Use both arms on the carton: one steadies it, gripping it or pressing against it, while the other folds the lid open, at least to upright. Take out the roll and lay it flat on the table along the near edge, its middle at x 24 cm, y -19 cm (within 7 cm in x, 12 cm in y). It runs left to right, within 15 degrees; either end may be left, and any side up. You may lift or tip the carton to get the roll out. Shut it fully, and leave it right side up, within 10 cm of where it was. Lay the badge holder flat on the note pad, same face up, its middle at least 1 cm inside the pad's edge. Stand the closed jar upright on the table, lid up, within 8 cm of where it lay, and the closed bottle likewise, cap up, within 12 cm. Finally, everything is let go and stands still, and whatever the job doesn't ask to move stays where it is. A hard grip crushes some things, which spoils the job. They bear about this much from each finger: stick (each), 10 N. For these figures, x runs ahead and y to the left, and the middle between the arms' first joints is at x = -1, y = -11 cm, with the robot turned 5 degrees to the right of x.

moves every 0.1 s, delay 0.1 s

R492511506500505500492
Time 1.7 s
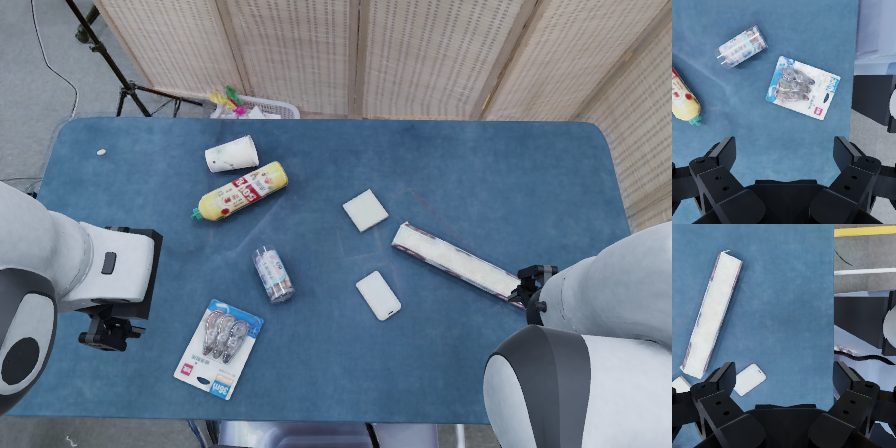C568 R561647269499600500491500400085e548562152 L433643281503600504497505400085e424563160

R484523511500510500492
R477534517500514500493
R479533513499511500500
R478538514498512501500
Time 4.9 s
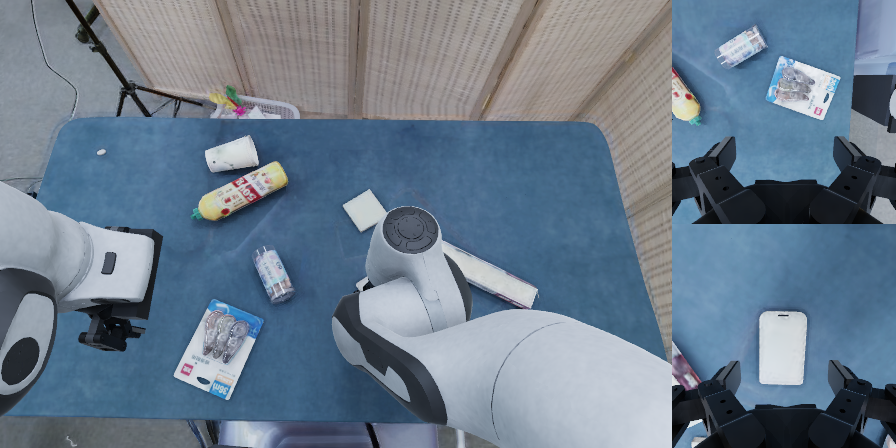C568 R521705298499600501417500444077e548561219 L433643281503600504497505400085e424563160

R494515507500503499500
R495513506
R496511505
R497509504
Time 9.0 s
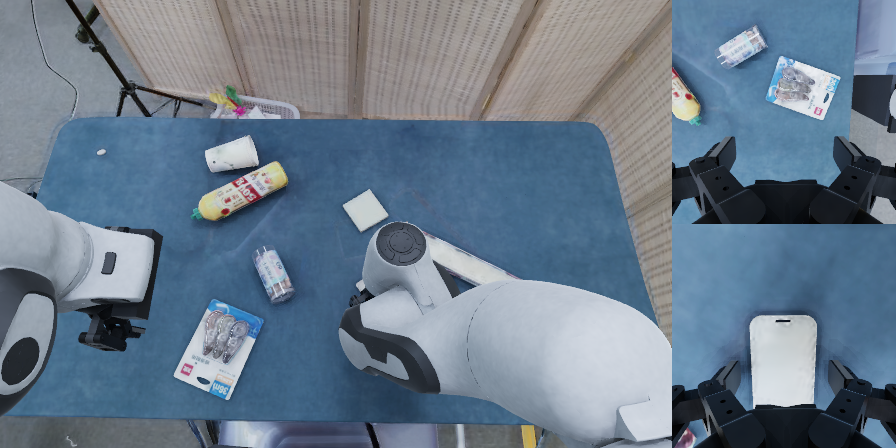C568 R521719298500600501416500447076e548568232 L433643281503600504497505400085e424563160

R501499500500500500480
R501499500500500500495
R500500500
R500499500
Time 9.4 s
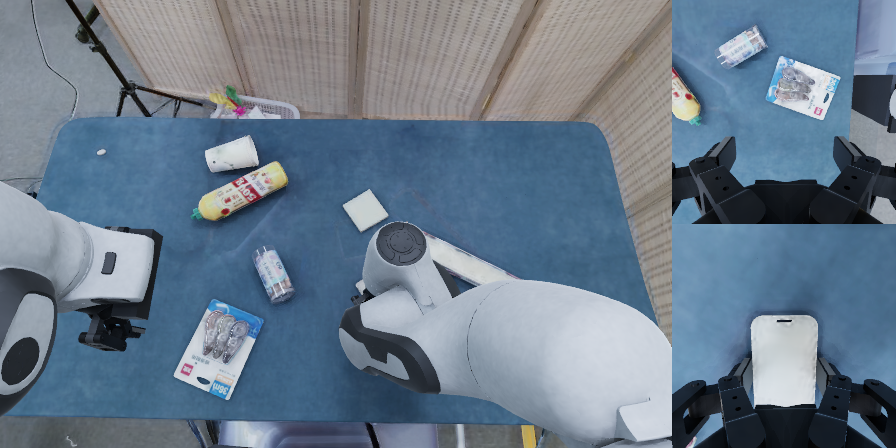C568 R521719299500600501415500447055e548567231 L433643281503600504497505400085e424563160

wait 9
R500485501
R500471501
R498466515500496500500
R497465527499491500500
R497473527499491501500
R495484535498489501500
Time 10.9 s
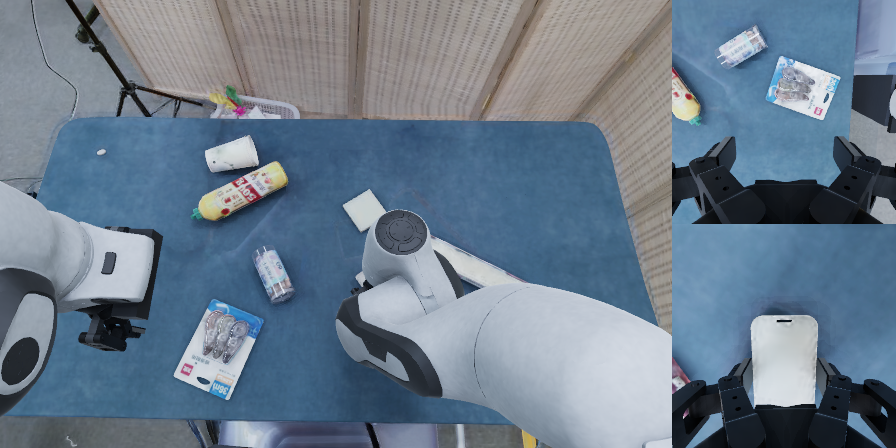C568 R521712303501600503418502443055e548565228 L433643281503600504497505400085e424563160

R493494539498488501500
R491500545497486502500
R490505539497488502500
R490509543496488502500
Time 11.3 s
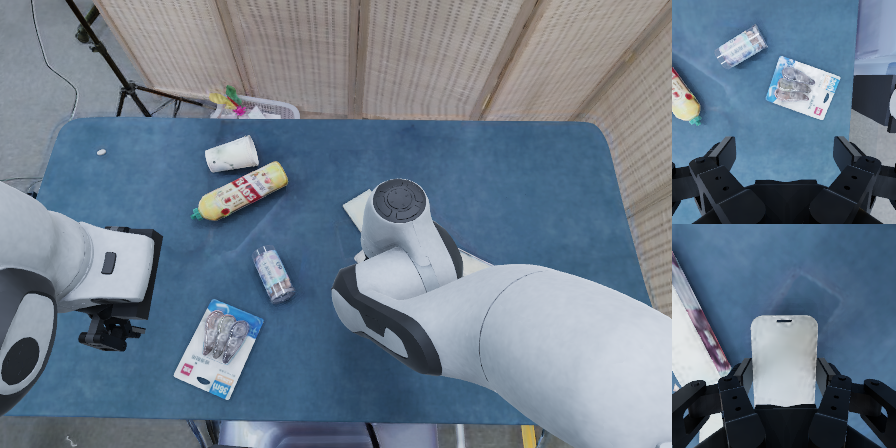C568 R521706313501600504425503434055e548566229 L433643281503600504497505400085e424563160

R490510545496487502500
R490509551497485501500
R491507543497487501500
R491507545498487501500
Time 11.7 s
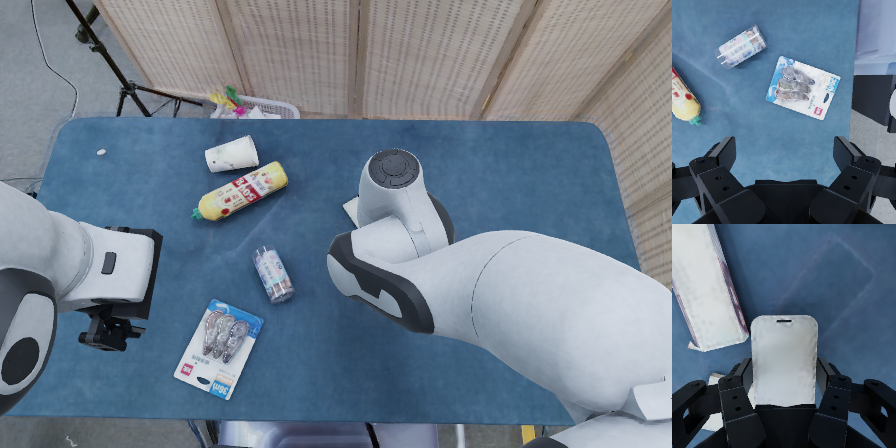C568 R519707324500600503433502426055e548571236 L433643281503600504497505400085e424563160

R491507546498486501500
R491506548498485501500
R492506543497487501500
R492512537497489501500
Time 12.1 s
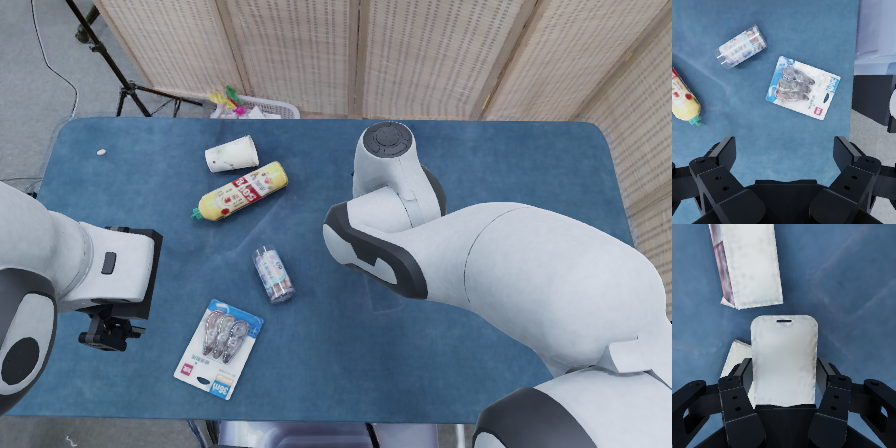C568 R518707336500600503443502418055e549577243 L433643281503600504497505400085e424563160

R493516530497491501500
R494519525498492501500
R495516518498494501500
R495516513498496501500
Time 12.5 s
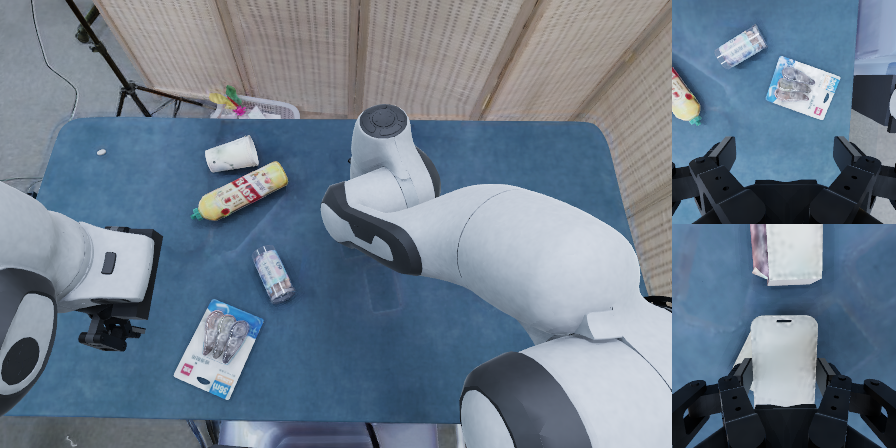C568 R517710344500600502449502414055e549582248 L433643281503600504497505400085e424563160

R496514508498497501500
R496513506498497501500
R496513505498497500500
R496514506
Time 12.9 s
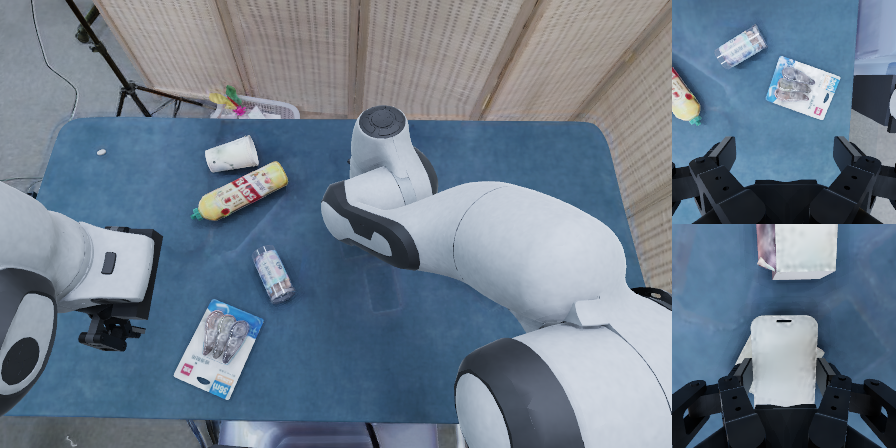C568 R517713345499600501451501413055e549585251 L433643281503600504497505400085e424563160

R496514506
R496513506
R496510506
R497507507
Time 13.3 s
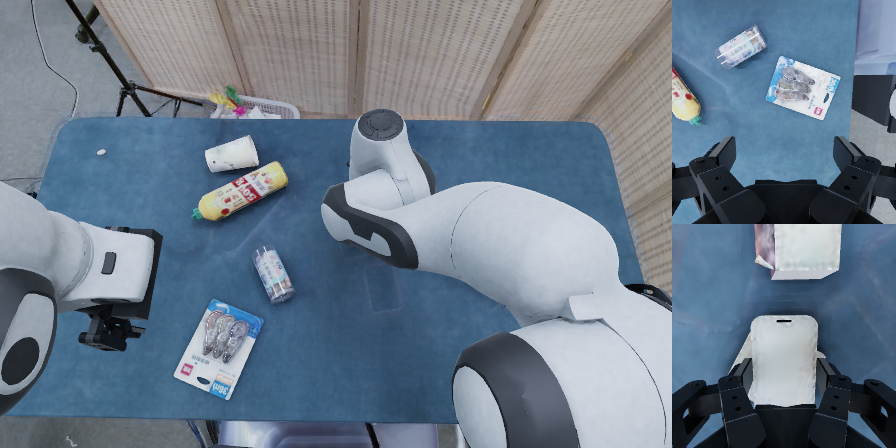C568 R517715344500600500451500413055e549586252 L433643281503600504497505400085e424563160

R497505507
R497504507
R497505506
R497504504
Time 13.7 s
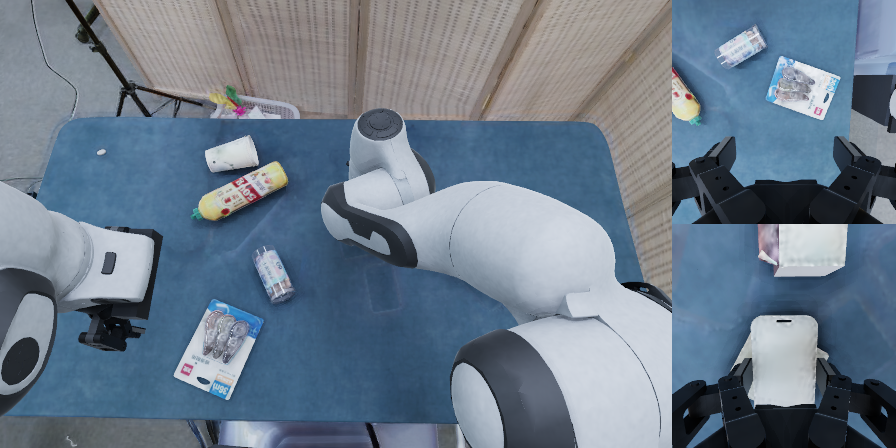C568 R516716346500600501452500412055e549587253 L433643281503600504497505400085e424563160

R498503501
hold
R500499498
R501499498
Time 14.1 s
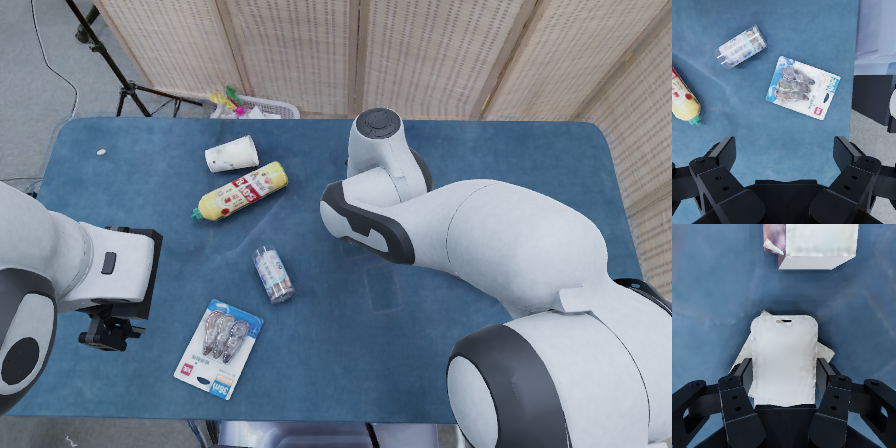C568 R516717347499600500453500412055e548589254 L433643281503600504497505400085e424563160

R501499498
R500499498
R500499498
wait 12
R501499499500501501520
R501499499500501501520
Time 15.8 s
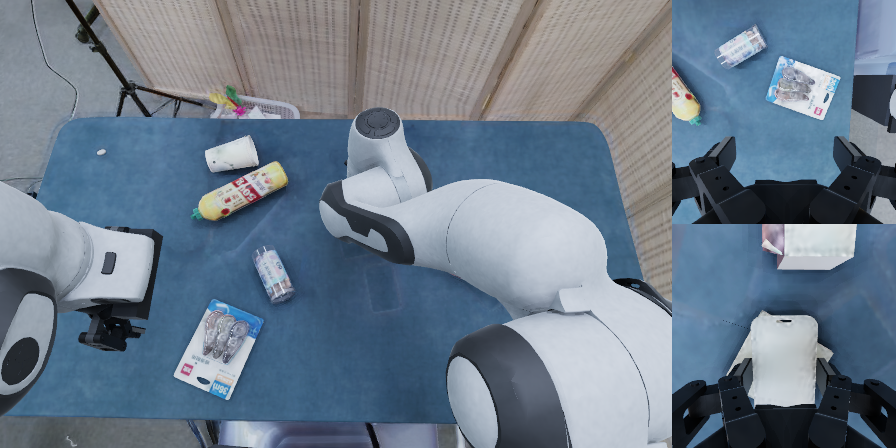C568 R516717346499600500453500412056e548589254 L433643281503600504497505400085e424563160

R501499499500501500518
R501499499500500500506
hold
hold
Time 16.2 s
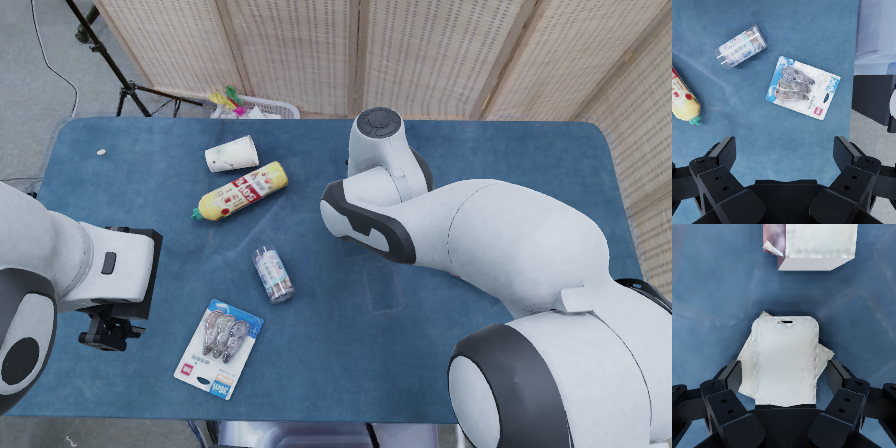C568 R516717346499600500453500412075e549589254 L433643281503600504497505400085e424563160

hold
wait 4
R500492500 L514506503500497499500
R500485500 L527511506500494499500
R500478500 L540517510501491498500
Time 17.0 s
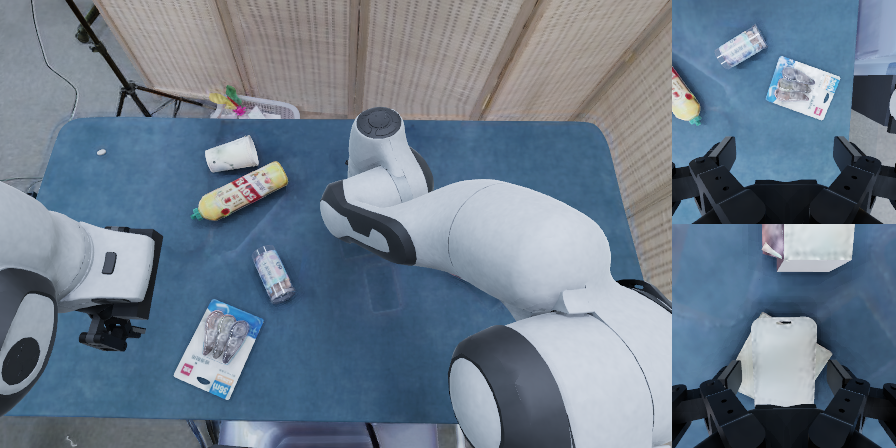C568 R516716346499600500453500412075e549588253 L434643282503600505498505400085e425563160

R500481499 L537517509500492499500
R502481497 L540521510500492498500
R504483495 L541522511499491498500
R505484493499501502500 L545524512500489497500
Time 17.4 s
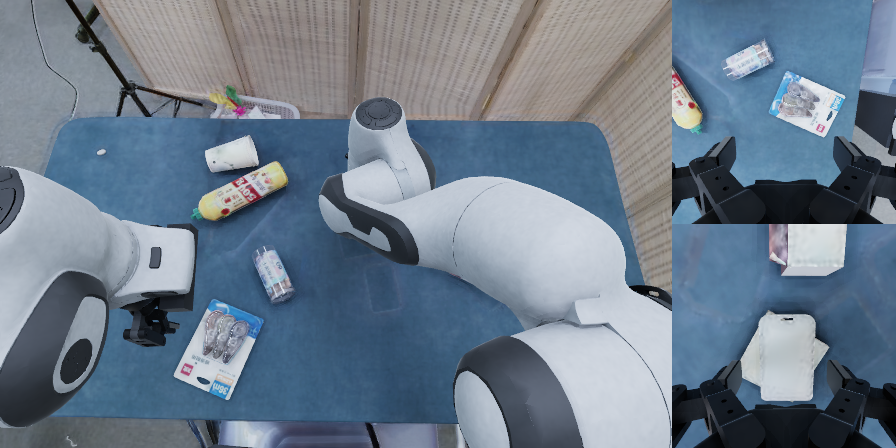C568 R516710347501600501453501412075e549585251 L444646284503600506505506400085e426561163

R504488494 L537520510499491498500
R513491488500500503500 L538521510499491498500
R522494482501500504500 L541520511500491497500
R531496478502500505500 L546521513500489497500
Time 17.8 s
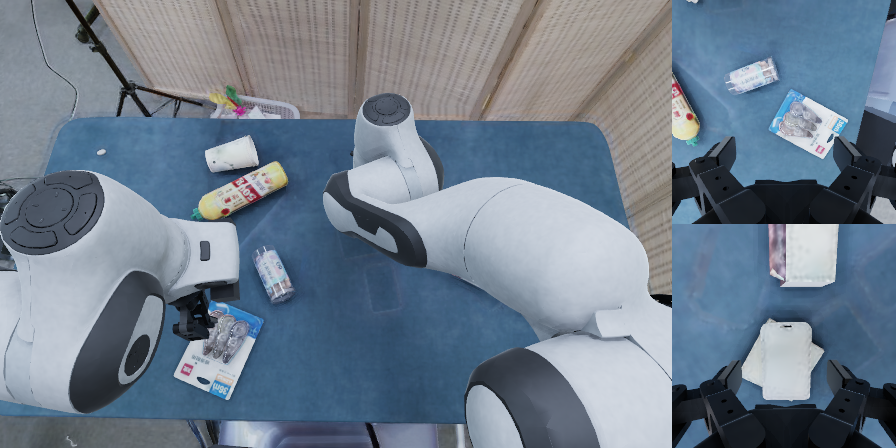C568 R519706345500600501452501412075e550582248 L454651286504600506514506401085e427559168

R526497482503500505500 L538517510500492497500
R528497480504500505500 L540518511499491497500
R528497479504500505500 L542518512499490497500
R531498476504499505500 L548519514500489496500
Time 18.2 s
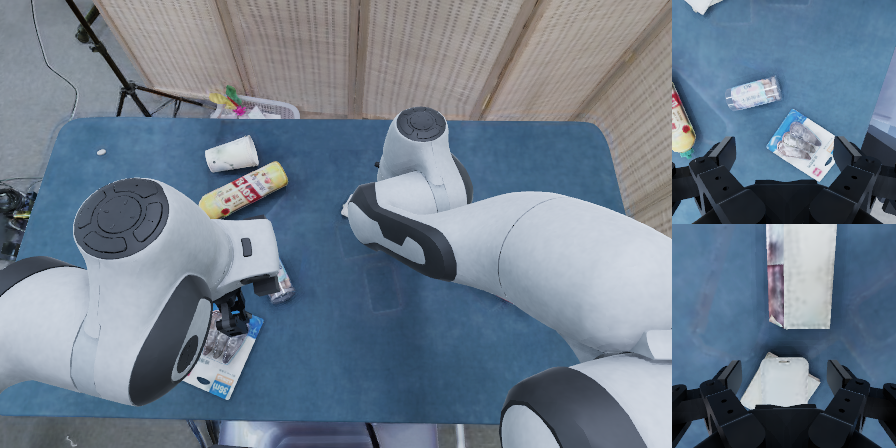C568 R529706339497600503452501412075e555577243 L465656288504600508522507403085e429557174

R524498481503500504500 L540516512499492497500
R526497481504500504500 L542517512499492497500
R527496481504500505500 L544518513499491497500
R531496479505500505500 L549520514499489496500
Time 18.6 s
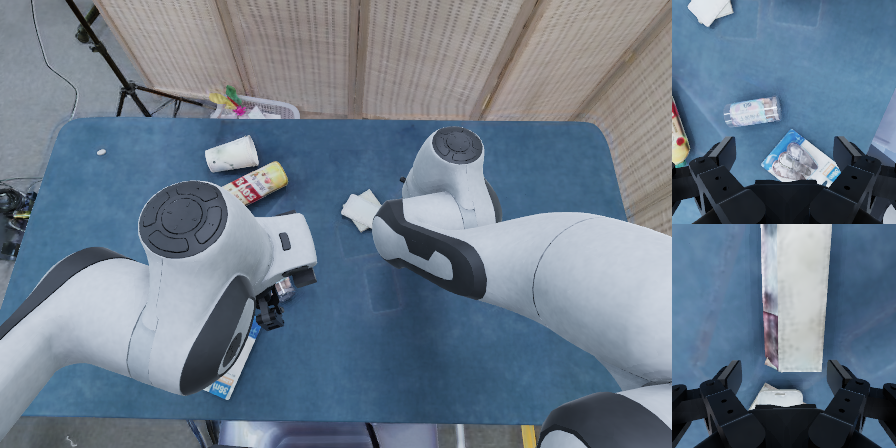C568 R538706332494600505452502412075e558573238 L475660290505599509530507405085e432556181

R525497484504500504500 L541517511499491496500
R528496483504500504500 L542518511499491496500
R528496482505500504500 L543519513499490496500
R532496481505500505500 L548520514499489496500
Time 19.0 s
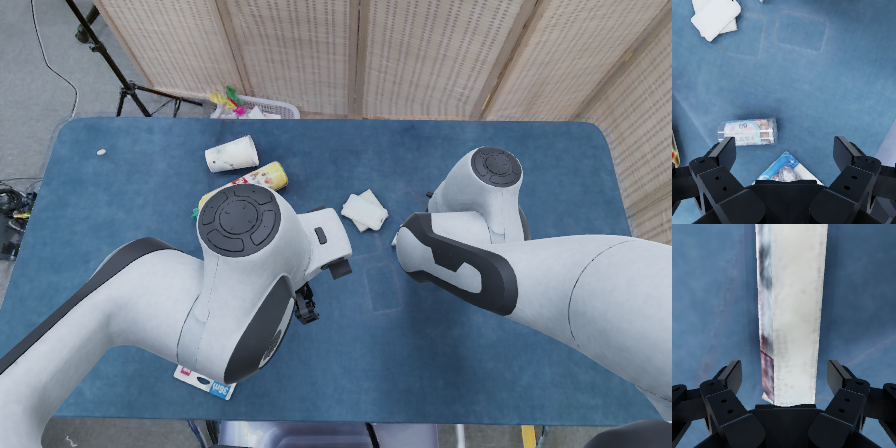C568 R548706326491599507453502412075e562569233 L486664293506599510539507408085e434555189

R526496485505500504500 L539517512499492497500
R528496484505500504500 L540518513499492498500
R529496484505500504500 L540519515500491499500
R532496482505500504500 L544521517500490499500
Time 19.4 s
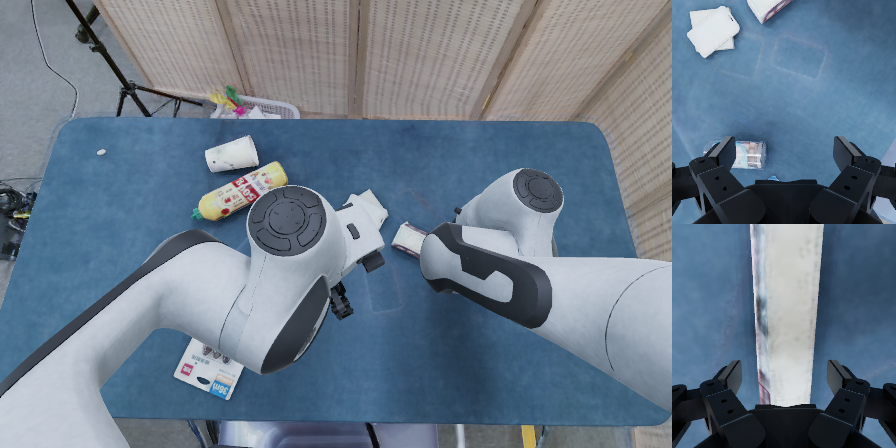C568 R557706319487599510453503412075e565567228 L497669295508599510547505412085e437555198

R526495487505500503500 L536518514500492499500
R528495487505500502500 L538519515499492498500
R529495486505500503500 L539520516500491498500
R533495484505500503500 L544521517500490497500
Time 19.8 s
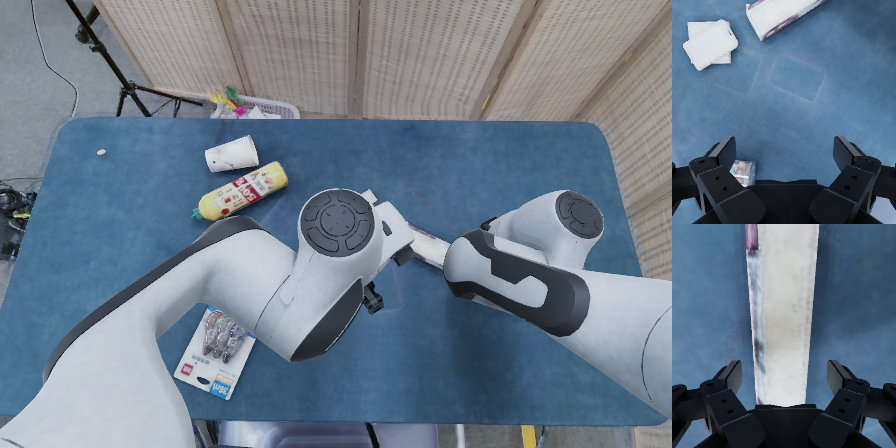C568 R566706313484598512453503412075e568565224 L508673297507599512554506416085e439556207

R527495488505500502500 L537518514500492497500
R530495487505501502500 L541519513499492497500
R531495487505501503500 L543520513499491497500
R535495484506500503500 L548522514500490497500
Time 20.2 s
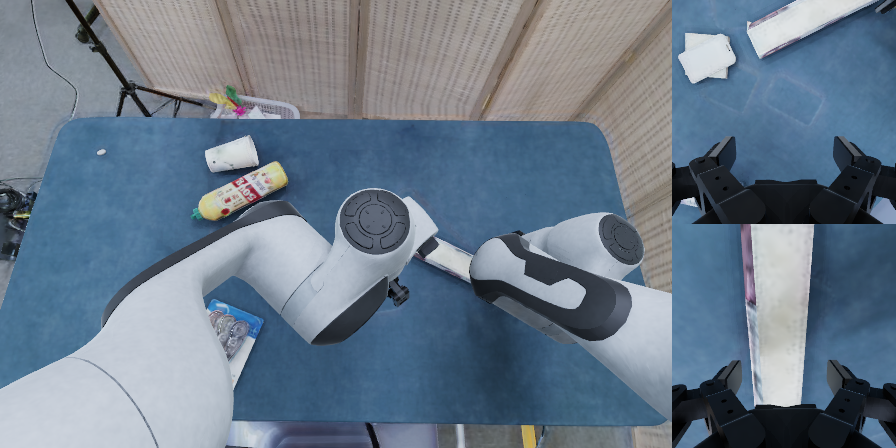C568 R575706307481597515453504412075e571563220 L517677300508599513561505421085e442558218

R528495489505500502500 L541519511500492497500
R530495488505500502500 L542520512500492498500
R530494488505500502500 L542521514500491498500
R534494485505500503500 L546522516500490498500
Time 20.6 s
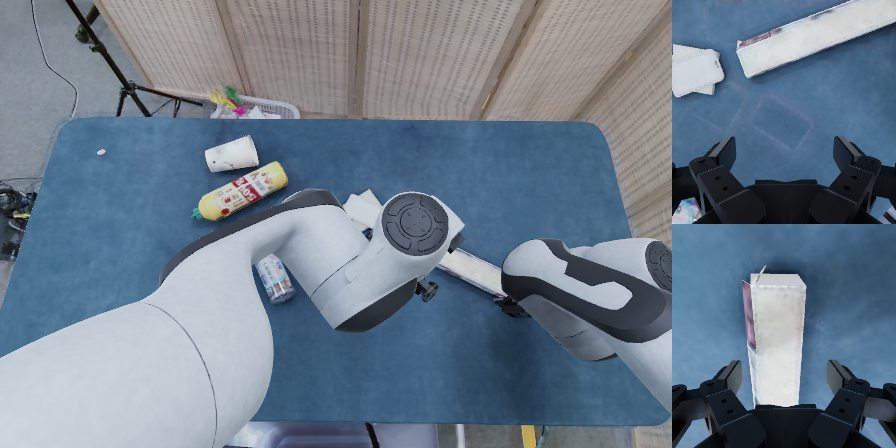C568 R585706300478596519453506412075e573563216 L529681302509599514568504427085e445562227

R527494489504500502500 L538519514500492498500
R529494488504500503500 L539521514500492498500
R530493487504500503500 L540522515500491499500
R533493485504500504500 L544522516501490499500
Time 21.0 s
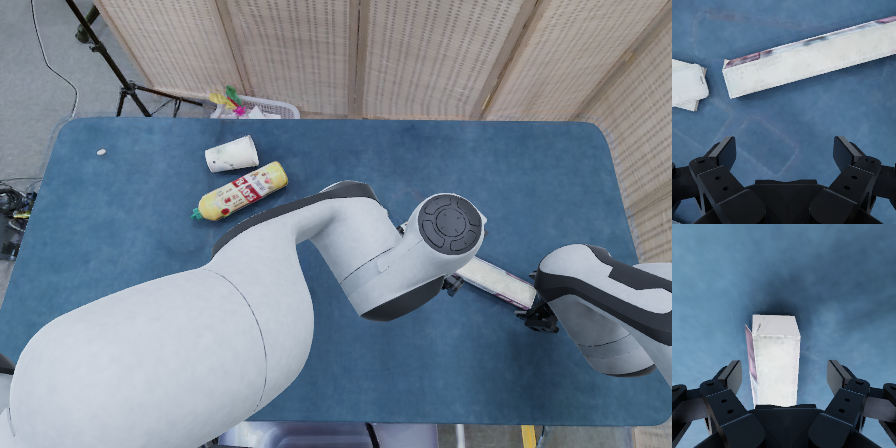C568 R595706294476595521453508412075e575562213 L539686305510598515574503433085e450567235

R527493489504500503500 L537519513500492499500
R517494496503500502500 L538520513500492499500
R507494503 L539521514500491500500
R500494508 L540521516501490500500
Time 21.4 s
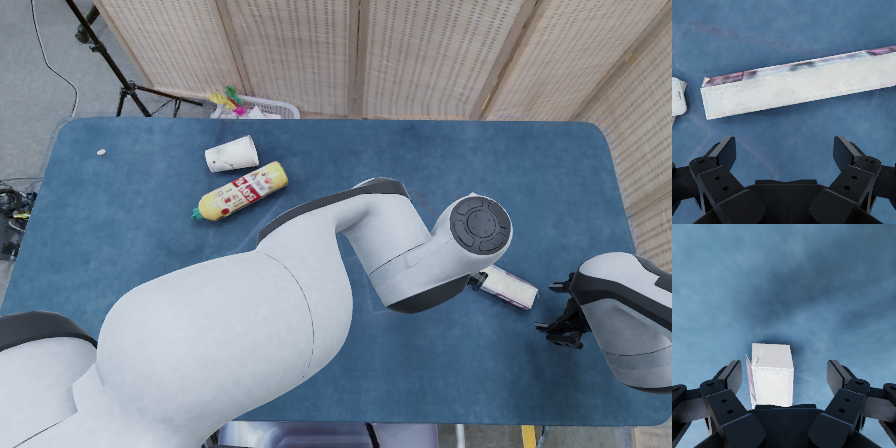C568 R602706289474594523452509412075e577562210 L550690307511598515579501439085e457573240

R499494509 L535519514501492501500
R499494509 L532518513501492501500
R499494509 L528516512501493501500
R499494509 L524514512501493501500
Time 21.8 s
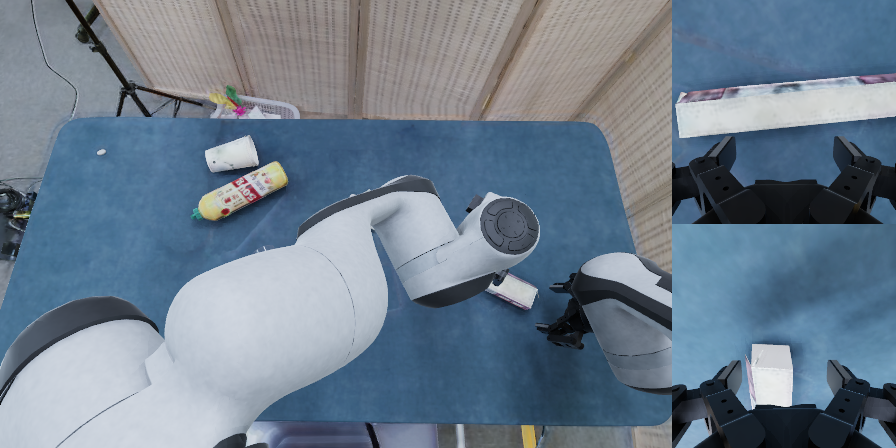C568 R602706289474594524452509412075e577562210 L560695309511598516584500445085e464580244

R500495508 L521512511501494501500
R501496506 L518511510501495501500
R502499504 L515510509501496501500
R502501501 L513509508501497501500
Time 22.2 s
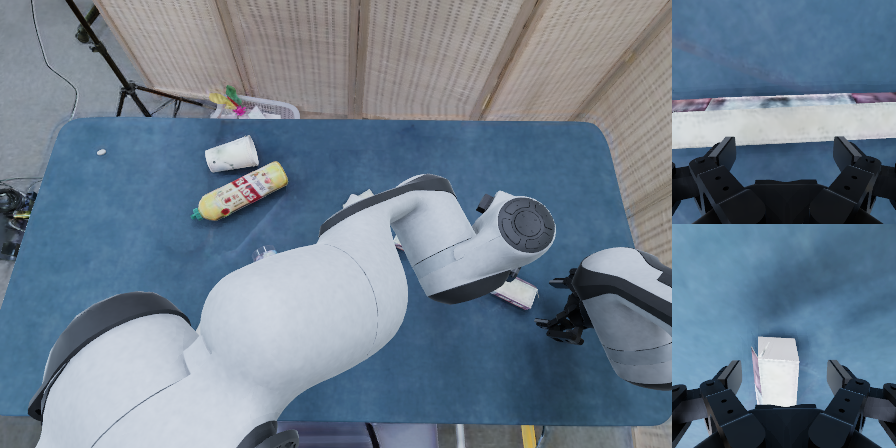C568 R602704291474593525453510412075e576561210 L566697311511598517586499449085e468584246

R502502500 L511509508501497501500
R501502499 L511509507501497502500
R501502499 L511509507501496502500
R501502499 L509507506501497502500
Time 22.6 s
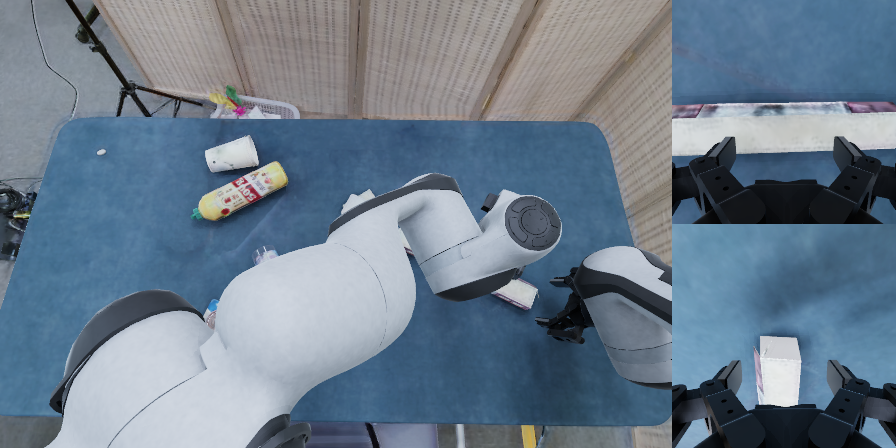C568 R602704291474593525453510412075e576561210 L569698312511598517587499451085e470587246

R501502500 L507506505502498501500
R500502500 L504505504
R499502501 L502505504
R499502501 L502504504
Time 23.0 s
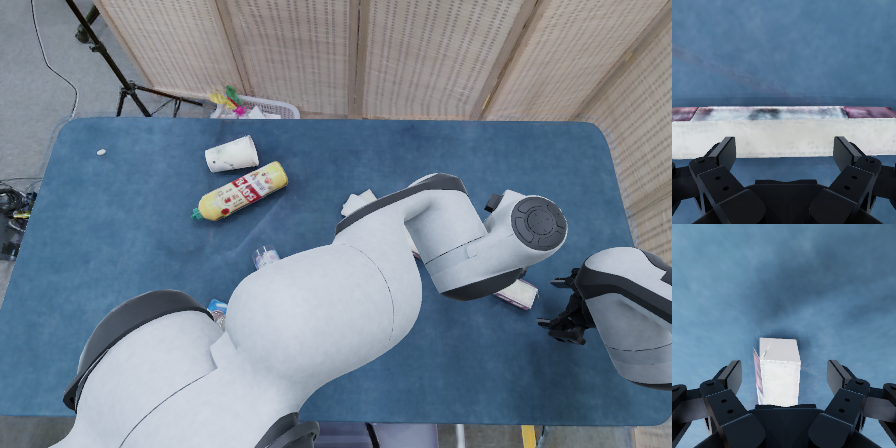C568 R603704291474593525453510413075e576561210 L570699312511598517588499452085e471588247

R499502501 L502504504
L502504503
L502503502
L501502501
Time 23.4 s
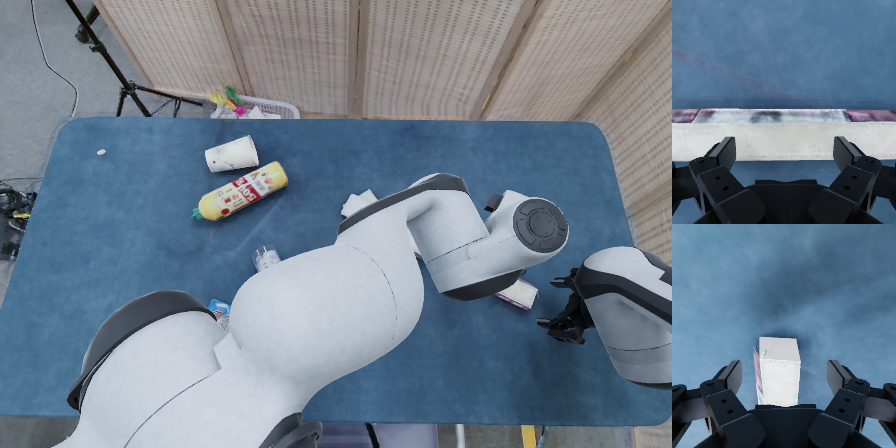C568 R602704291473593525453510412075e576561210 L571700313510598518588500453085e472589247

hold
hold
hold
hold
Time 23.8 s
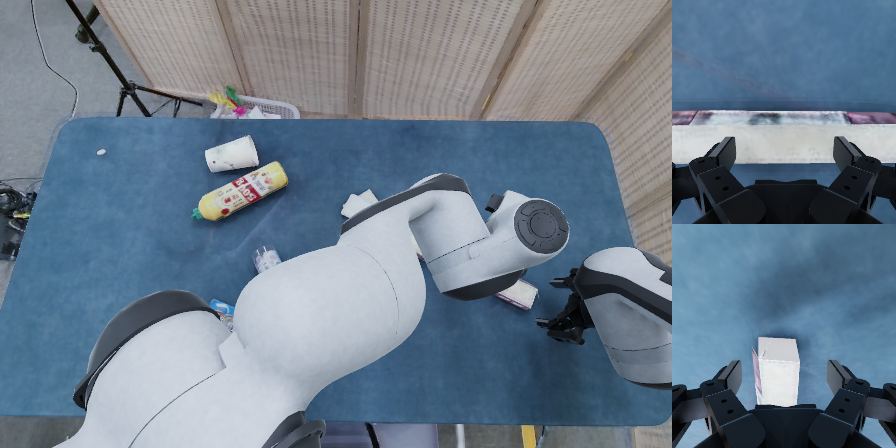C568 R602705291473593525453510412075e576561210 L571700313510598519588500453085e472589247

hold
hold
R502499501
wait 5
R499505501 L503505506
R499510503 L507510512
R498514504 L511516518
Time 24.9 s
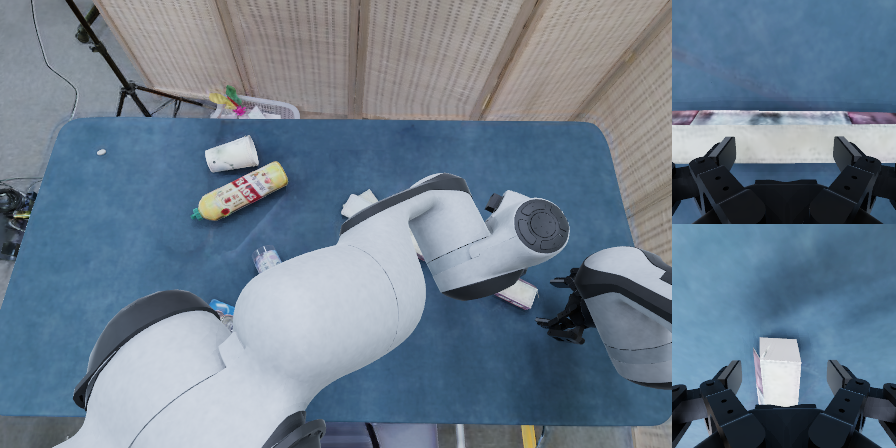C568 R602705291473593525452510413075e577562211 L571700313509598519588500453085e472590247

R498517505 L515521522
R498519506 L516526522
R499518507 L516528519
R500513505 L513523514
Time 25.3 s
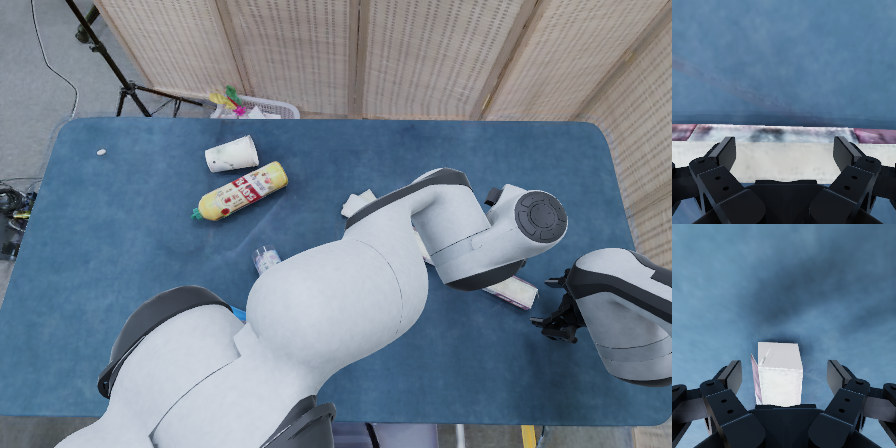C568 R601709292473593525452510413075e580564213 L573704318509598519589500455085e474595249

R500512505 L510521510
R501510504 L508518507
R501509504 L506516506
R501507503 L506511505
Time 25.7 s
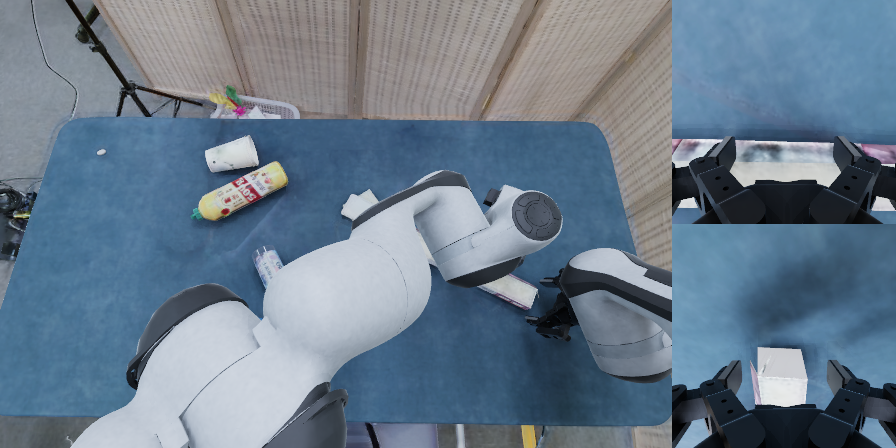C568 R601713293473593526451510413075e584566215 L574710320509598518589500455085e477600251

R501506503 L505511505
R501506503 L505511505
R501506503 L505512505
R501507503 L506513505
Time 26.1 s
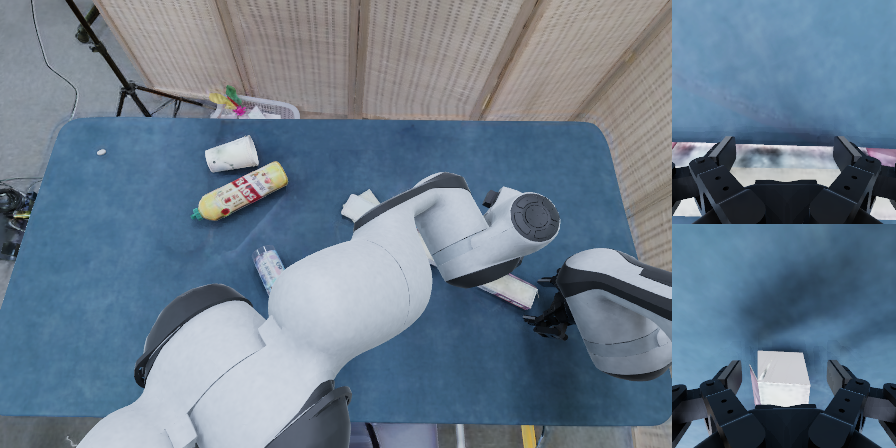C568 R601714294473593525451510413075e585567216 L575712321508598518589501455085e478602252

R500507503 L506514505
R501505502 L506511504500503499500
R501503502 L506509504500503499500
R501501502 L506506504500503499500
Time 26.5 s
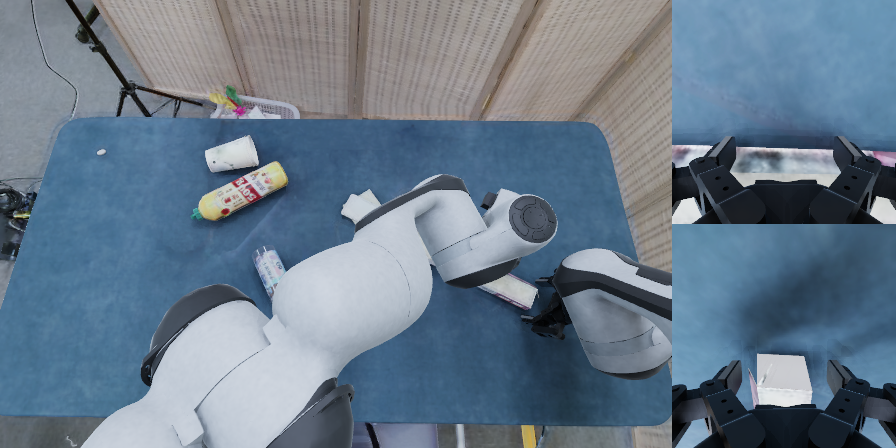C568 R601716294473593525451509413075e587568217 L574715321508598518589501455085e478604252

R502500501 L506504504501503499500
L506504503
L505504503
L505504503
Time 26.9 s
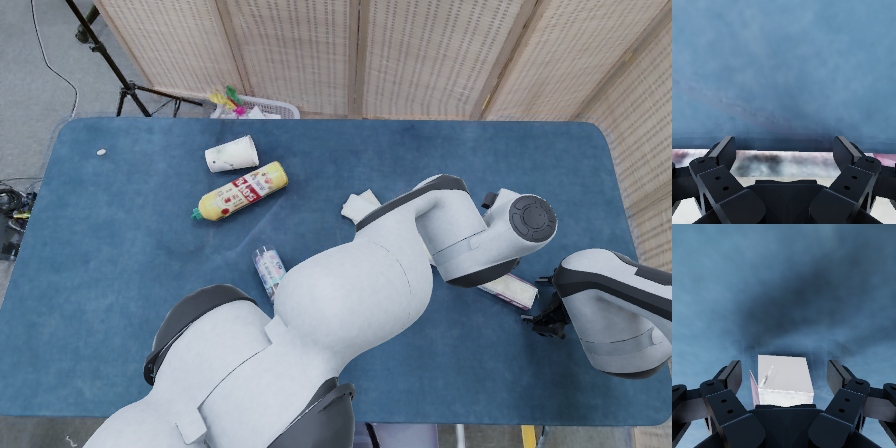C568 R601716294473593525453510412075e587569217 L575715321508598518589501454085e479605252

L504503502
L503502502
L502501501
hold
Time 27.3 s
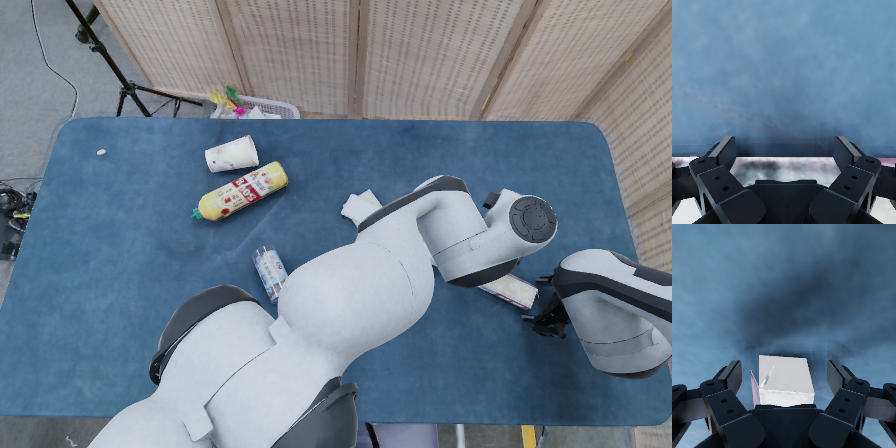C568 R601716295473593525453510412075e587569217 L576716322509598518588501452085e479606252

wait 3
L499499498
L499499498
L499499499
L499499499
L499499499
hold
hold
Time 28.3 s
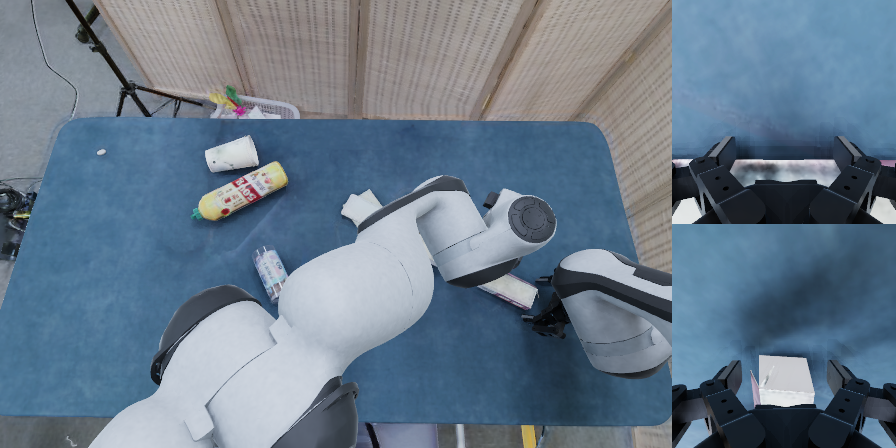C568 R601716295473593525453510413075e587569217 L576716322509598519588501453085e479606252

hold
hold
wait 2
R500500500500501500460
R500500500500501500460
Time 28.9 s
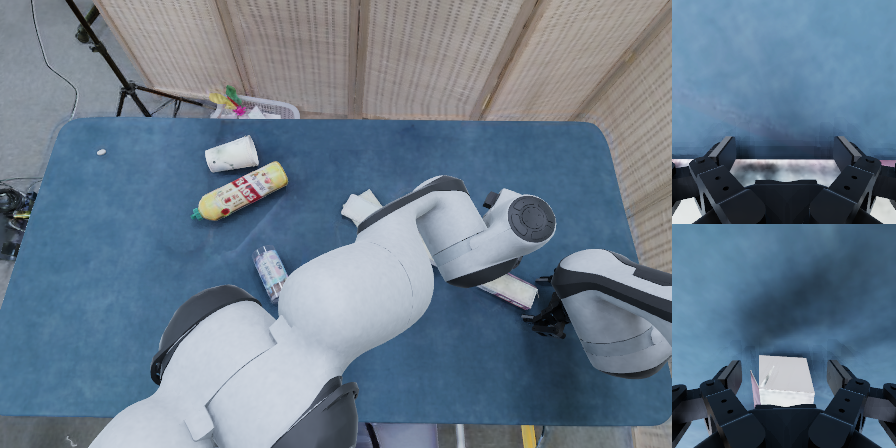C568 R601716295473593525452510413074e587569217 L576716322509598518588500453085e479606252

R499500500500501500460
R499500500500500500460
R499501500500500500460
R499501499500500500460
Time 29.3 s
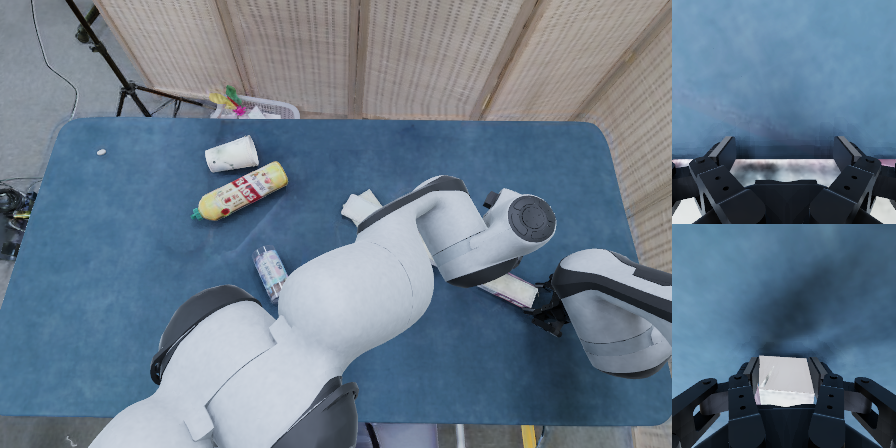C568 R601716295474593525452510413043e587569217 L576716322509598518588500453085e479606252

R499501500500500500460
L499500498
L499500498
L499500498
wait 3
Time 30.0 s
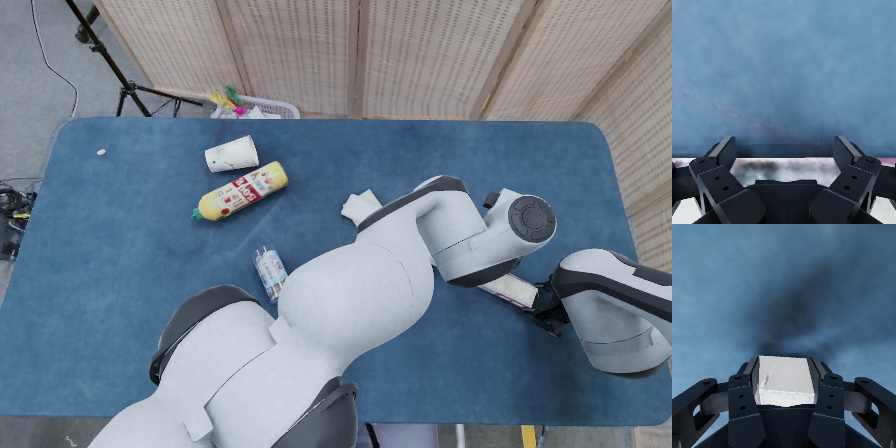C568 R601716295474593525452510413043e587569217 L576716322509598518588501452085e479606252

L498500496
L496500493
L495500490
L494500488
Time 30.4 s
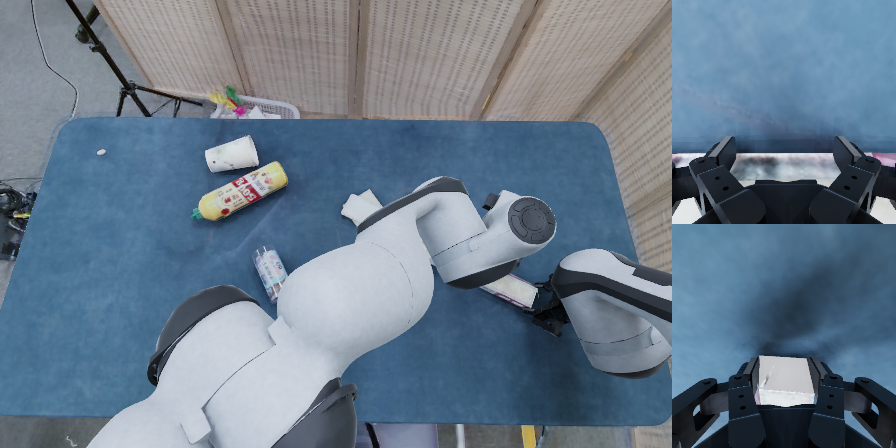C568 R601716295474593525452510413043e587569217 L575716321509598518588501452085e479605252

L493500487
L493500487
L491501483
L489502480
